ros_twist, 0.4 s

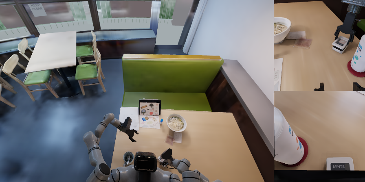R 191 -197 51, 27 21 -94, 61 -79 0, 62. L 341 63 157, -16 -69 -71, -97 23 -1, 64. Camera -73 56 1288, 65 2 -76, 6 -100 2

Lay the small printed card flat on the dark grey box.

right_twist: {linear: {x: -0.004, y: 0.000, z: -0.020}, angular: {x: 0.00, y: 0.00, z: 0.03}}
right_gripper: {position: 0.021}
left_twist: {linear: {x: 0.000, y: 0.000, z: 0.000}, angular: {x: 0.00, y: 0.00, z: 0.00}}
left_gripper: {position: 0.066}
